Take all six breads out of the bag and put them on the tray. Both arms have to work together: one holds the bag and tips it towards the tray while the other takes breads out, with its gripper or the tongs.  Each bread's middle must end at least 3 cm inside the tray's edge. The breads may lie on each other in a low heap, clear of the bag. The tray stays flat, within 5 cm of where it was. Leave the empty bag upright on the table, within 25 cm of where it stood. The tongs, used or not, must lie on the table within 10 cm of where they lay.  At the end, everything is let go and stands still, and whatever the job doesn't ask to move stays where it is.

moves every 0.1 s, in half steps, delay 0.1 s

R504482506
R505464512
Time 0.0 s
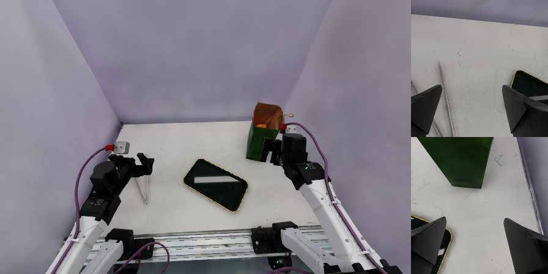C549 R575646352516556581598496483088 L432646345514525596598480491087

R511430527
R514392539
R520368549506500500495
R522364549504500498495
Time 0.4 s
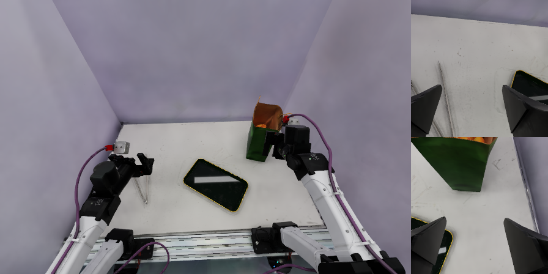C549 R577637356517557580598497482087 L432646345514525596598480491087

R524388549500504498485
R526412547498510498488
R528452547496520500481
R530478543498528500488
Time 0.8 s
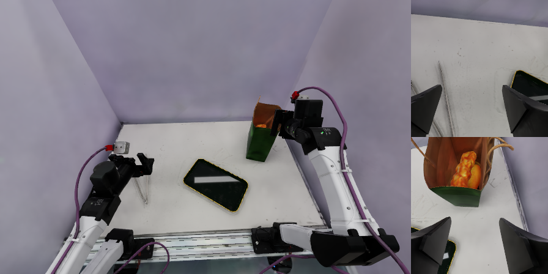C549 R580620366519555581598498479072 L432646345514525596598480491087

R531490533500530500492
R531494529502532500500
R529484527506530500500
R527480527510530498500
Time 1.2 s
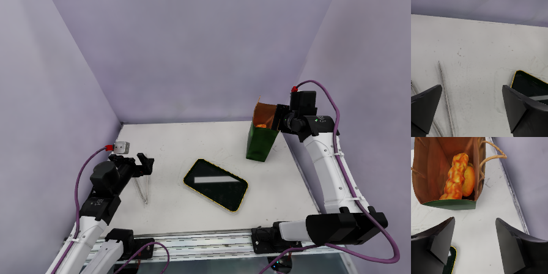C549 R583622372527559576595496469063 L432646345514525596598480491087

R523482523510526498500
R517480519510522498500
R515476521512520499500
R515474523512520499500
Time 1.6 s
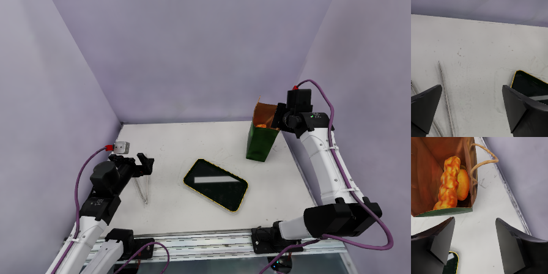C549 R586623374534559573592495461063 L432646345514525596598480491087

R515476525512520499500
R513474525512518499500
R511474519512514499500
R507470512512510501500
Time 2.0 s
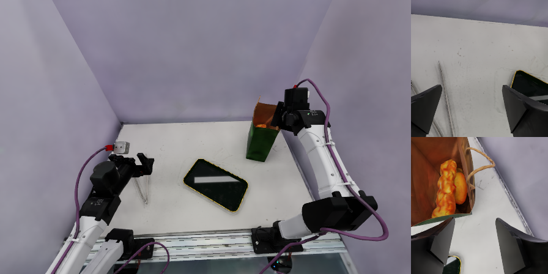C549 R587624376539559571589495455063 L432646345514525596598480491087

R506468510512508499500
R506468508512508499500
R506470508512508499500
R506472508512506499500
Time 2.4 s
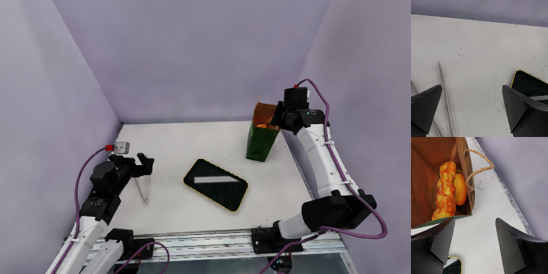C549 R587624376540559570589495454063 L432646345514525596598480491087

R506472508510506498500
R504472508510506498500
R504472508510506498500
R504472508510506498500
R504472508510506498500
R506472508510506498500
R504476508510504498500
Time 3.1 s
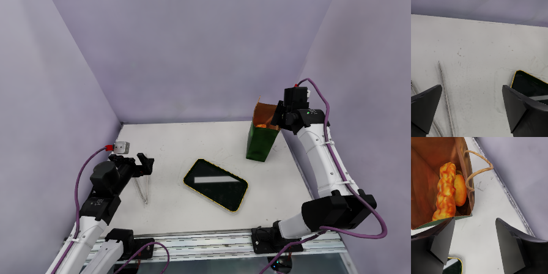C549 R587623377541558571588496453063 L432646345514525596598480491087

R504484506506504500500
R504492506
R502492506
R502492504
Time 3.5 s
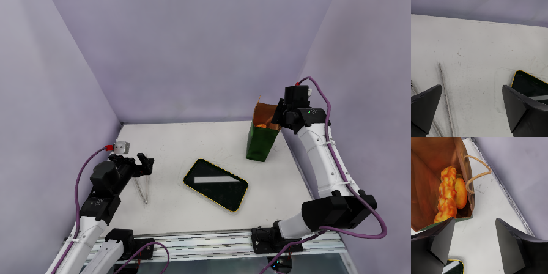C549 R587621377541556571588497452063 L432646345514525596598480491087

R502492504
R504492504
R502494504
R502494504
R504494504
R504494504
R502494504
R502494502
R506500510
R509506518
R516518535
R522528547
R523538557
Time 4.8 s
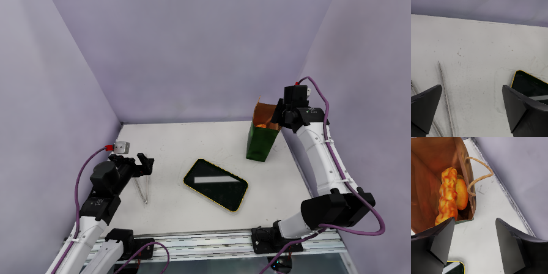C549 R588622379542556571587497452063 L432646345514525596598480491087

R525546561
R522554555
R516558551
R510544535502494498500
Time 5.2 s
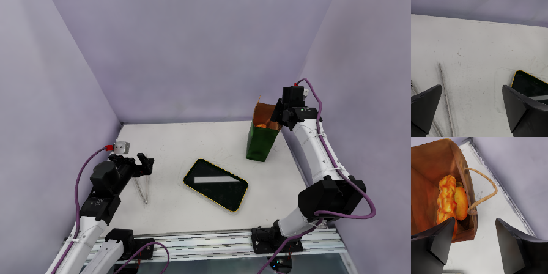C549 R591628387543556571586497449063 L432646345514525596598480491087

R507538528502494498500
R505534522504494498500
R505534520502494498500
R507538516
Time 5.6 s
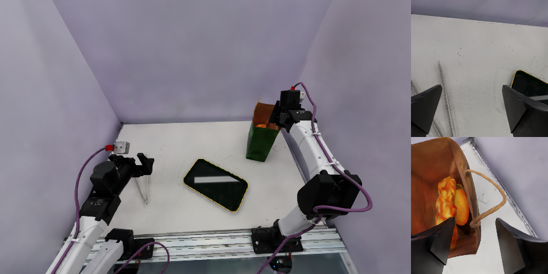C549 R592634390543555571586497450063 L432646345514525596598480491087

R507532516
R505530514
R505532512
R505534512
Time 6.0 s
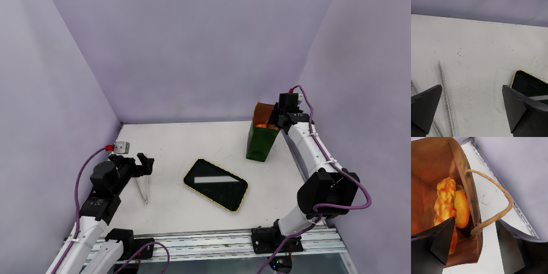C549 R592637391543555572586498450063 L432646345514525596598480491087

R506534510
R506530510
R504524508
R504518506
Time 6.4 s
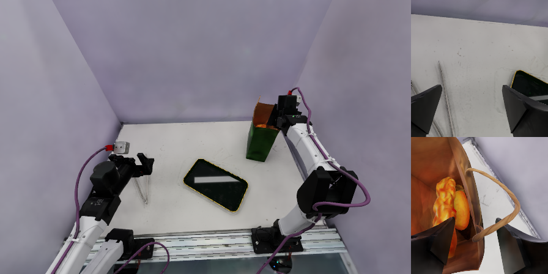C549 R592639392543555572586498450063 L432646345514525596598480491087

R504518504498496500460
R504518502498496500460
R504518502498496500460
R504518502498496500475
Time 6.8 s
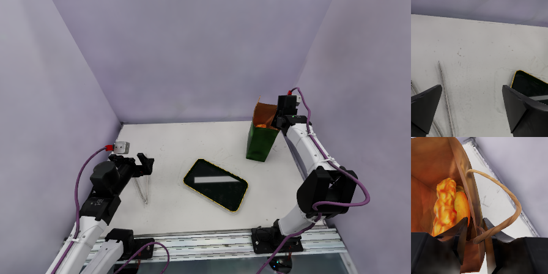C549 R592639393543554572586498450023 L432646345514525596598480491087

R502518502498496500479
R500516502498494500491
R500512504500496502493
R502512504500496502493
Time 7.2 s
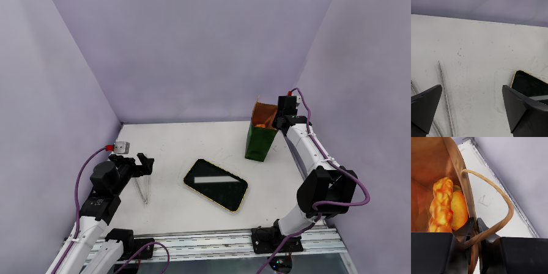C549 R593640392543555572586497450008 L432646345514525596598480491087

R500512504500496500493
R500512504
R500512504
R500512504
R502512504
R500512504
R500512502
R500512500
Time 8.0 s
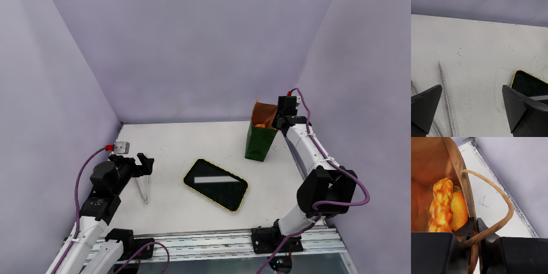C549 R593640393543554572587497450008 L432646345514525596598480491087

R500512500
R500512500
R500502500
R500492500
R496472498496496500493
R492454498496492498493
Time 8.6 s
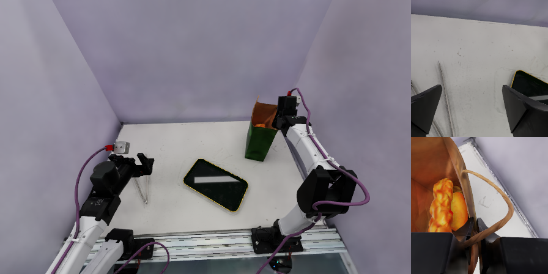C549 R593640393543554572587497450008 L432646345514525596598480491087

R480438495496486490493 L506502498500502500500
R468424491499478484493 L514506499500506500500
R452420488501470474493 L528512495500512498500
R439418487503464468493 L540516494502518498500
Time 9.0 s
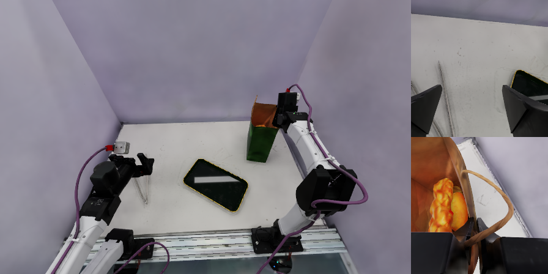C549 R591637393541556572589491456008 L433647345514525596597480491087

R435420483508460462493 L554514492504524496500
R435420475508460460493 L560508493506526496500
R441424469512460458493 L566502493510528494500
R447426470514462457493 L566500495510528494500
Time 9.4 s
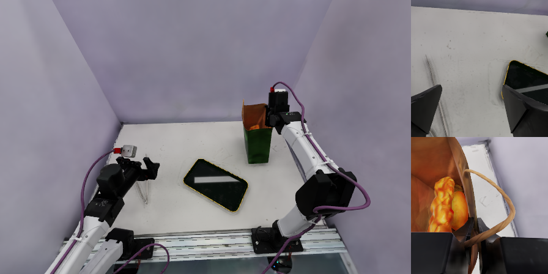C549 R580633391534553577594476476008 L439652343523528593596479483087

R451430470516464455493 L566502495510528494500
R453432472518466455493 L564500495510528492500
R453436470520466455493 L566500495510530492500
R455440468520468455493 L566502495508530492500
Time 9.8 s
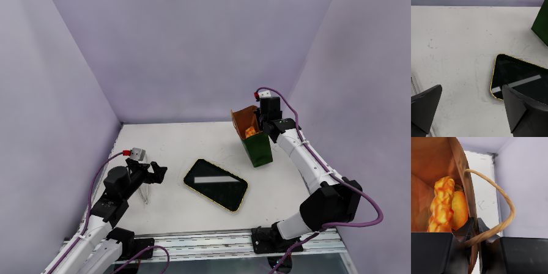C549 R570631387526548584591459496008 L448655341535527590593478470087

R458444464522468453493 L568500495508530492500
R460448462522468453493 L568500493510530492500
R464452460524470453493 L568500493510530492500
R466456460524470453493 L568500491510530490500
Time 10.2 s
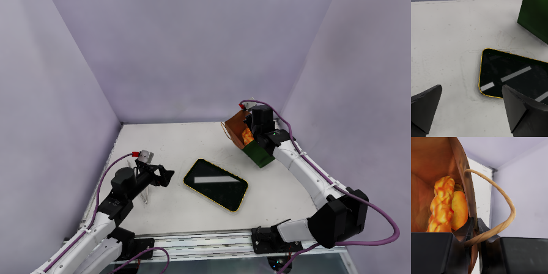C549 R560631382516541590580441512008 L456659340547527584588476459087

R468462459526472453493 L568498493510530490500
R468466457528474451493 L568496491510530490500
R470470455528474451493 L568494491512530491500
R472474453530476451493 L568494491512530491500
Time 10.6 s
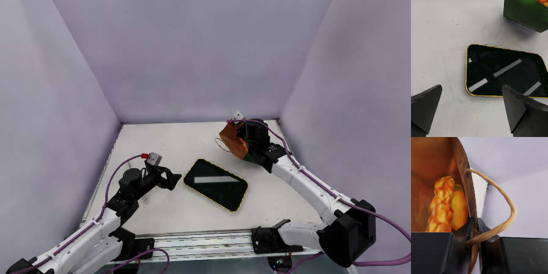C549 R552633375506534594563425523008 L465663339558526577581475448087

R476474453530476453493 L569494489512530491500
R478476451532478453493 L567494489512530491500
R480474449534480453493 L569492489513530489500
R482474447536480454493 L567492489513530489500
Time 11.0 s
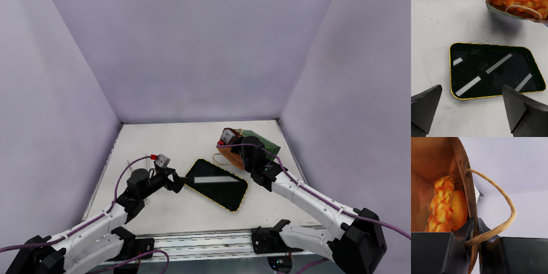C549 R545638367496527596540412527008 L473666338568524570574473438087

R484472445538480454493 L569494487513530489500
R488466445540482456493 L569492487513530489500
R490460446542484460493 L567492487513530489500
R492452452544486466493 L561488487513528489500
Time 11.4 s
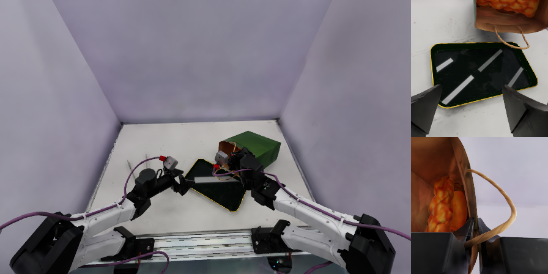C549 R540645358485522596514404524008 L482670336576523561565472429087

R498444462539490474493 L550482490513524489500
R501444470537494480493 L546474492513522489500
R505444474535496484493 L542470496512518491500
R505450476531498485493 L540470498512518491500
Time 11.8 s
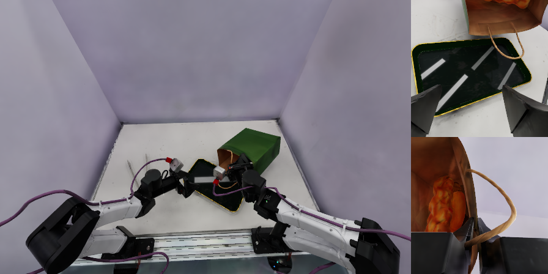C549 R538647351478515596497401515008 L487673334582522553558471424087

R505454478529498489493 L538468500512516491500
R505452482526500491493 L534464504512514491500
R507454484524500493493 L534462506512512491500
R507454484524500493493 L536460506515512489500
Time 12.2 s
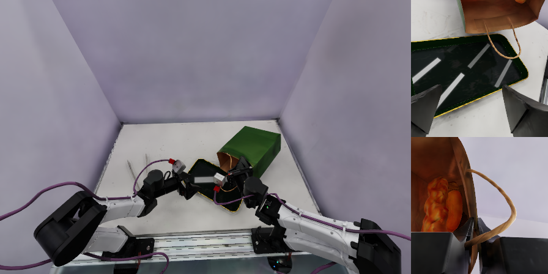C549 R537647348475511596489401509008 L489675333584522549554470421087

R507456482522500495493 L536462506515512489500
R507458486522500495493 L532464505512512491500
R506456490518502499493 L528460507512510491500
R508456496518502501493 L526456509512508491500
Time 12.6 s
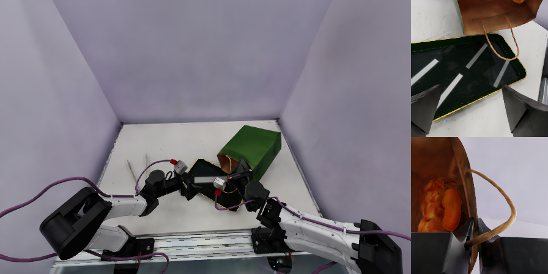C549 R537648346473509596484401505008 L491676332586521547551470419087

R506454496516504503493 L524458509512506491500
R506456496516502505493 L522462509512506493500
R506456498514504505493 L520464509510506492500
R508458498514504505493 L520464509510506492500
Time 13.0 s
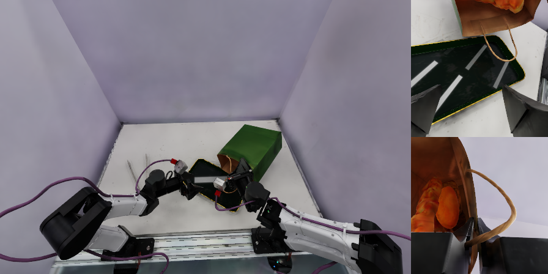C549 R537647346473508596483401504008 L492675332586520546550471419087

R506458498514504505493 L520464509510506492500
R506458498514502505493 L520464509510506492500
R506458498514502503493 L520464509510504492500
R506458498514502505493 L520464509510504492500
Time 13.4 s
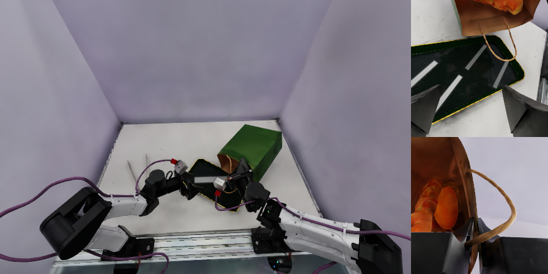C549 R537647346473508596483401504008 L492675332587520546550471419087

R506458498514502505493 L518468509510504494500
R506458498514502505493 L514476507506504494500
R506460498514502505493 L512478507506504496500
R506460498514502505493 L512478505506504496500
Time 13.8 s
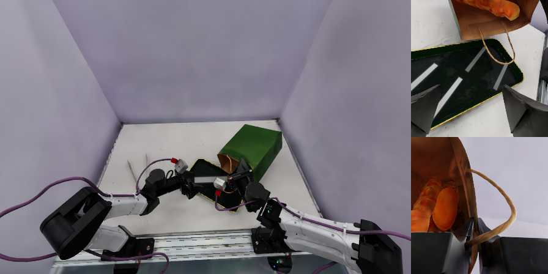C549 R537647346473508596483401503008 L493673333587518546549471418087

R506462498512502505493 L512478507506502496500
R504468498510502502493 L510480506506502496500
R504472498510502502493 L510480506506502496500
R504474500508502500493 L510480506506502496500
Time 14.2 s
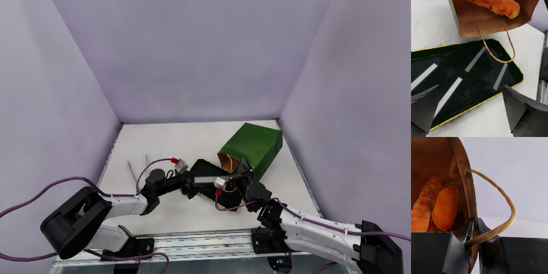C549 R537645345473506596484401502008 L493673333587518546549471418087

R504474500508502502493 L510480504506502496500
R504474500508502502493 L510480504506502496500
R504474500508502502493 L510480504506502496500
R504474500508502502493 L510482504506502496500
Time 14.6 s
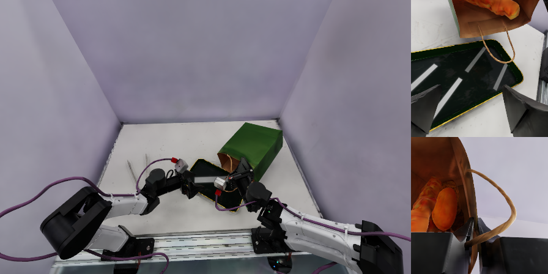C549 R537645345473506596484401501008 L493673333587518546549471418087

R504474500508502502493 L510482504506502496500
R504474500508502502493 L510482504506502496500
R504476500508502502493 L508484504504502496500
R502478500506502502493 L508484504
R502484500 L508488502
